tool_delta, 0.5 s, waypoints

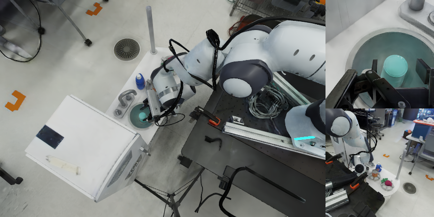R -108 1041 269, -71 67 -21, -26 1 96, 61. Camera 1060, 0 96 28, 100 0 0

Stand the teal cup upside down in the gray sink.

R559499399500501498513
